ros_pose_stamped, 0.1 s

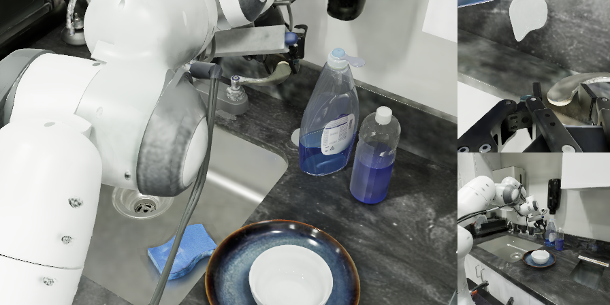R 833 80 107, 31 -23 -92, -15 95 -29, 45. Camera -74 -303 873, 62 34 -71, 48 -88 0
pose: {position: {x: 0.8326, y: 0.0805, z: 0.1066}, orientation: {x: -0.095, y: 0.975, z: -0.134, w: 0.148}}
gripper: {position: 0.0447}

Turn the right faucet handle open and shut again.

pose: {position: {x: 0.8175, y: 0.0892, z: 0.1368}, orientation: {x: -0.095, y: 0.975, z: -0.135, w: 0.148}}
gripper: {position: 0.0439}
